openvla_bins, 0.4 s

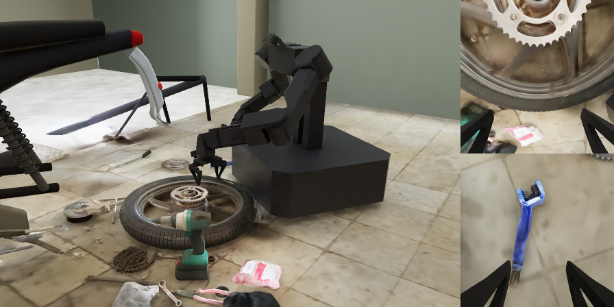R -1 -51 2446, -37 93 8, -54 -28 80, 62. L -89 106 1697, 1 95 32, 76 -21 61, 99. Camera 908, 0 -94 -34

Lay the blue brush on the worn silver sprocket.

133 157 121 125 143 138 156 127 127 127 128 128 128 254
